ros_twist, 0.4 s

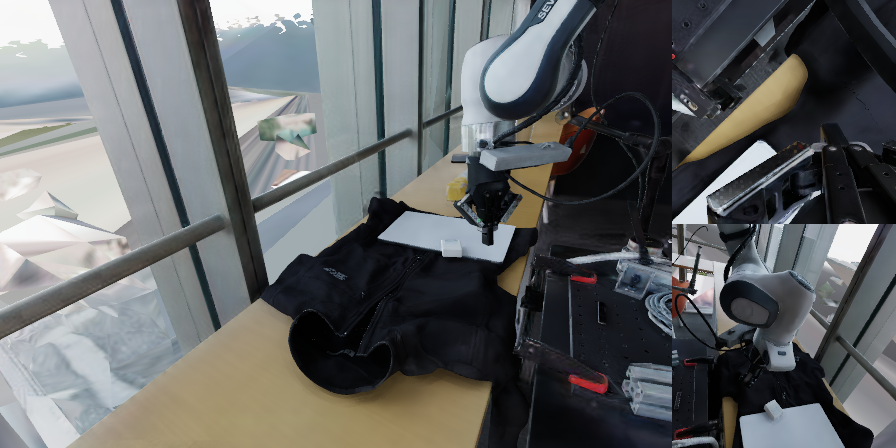R 446 -43 102, -12 13 -98, 67 75 2, 0. Camera 338 575 418, 55 -72 -41, -81 -57 -9

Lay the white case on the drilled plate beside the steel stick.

twist: {linear: {x: 0.050, y: -0.035, z: -0.016}, angular: {x: -0.02, y: -0.01, z: -0.26}}
gripper: {position: 0.040}
